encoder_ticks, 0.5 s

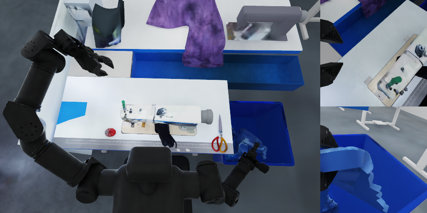R joints 16 -19 -44 -57 -102 4 1, 210 -753 -171, 55 -61 -57, -58 21 -79, 38. L joints 39 140 49 -67 44 -32 -83, 516 215 437, 17 -33 -93, -61 70 -36, 39. Camera 68 -50 1209, 31 1 -95, 0 -100 -1
2236,1833,1547,1398,893,2098,2055,38,2495,3636,2603,1283,2550,1679,1108,39

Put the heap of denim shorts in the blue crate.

2243,1812,1593,1425,868,2080,2079,0,2495,3636,2603,1283,2550,1679,1108,40
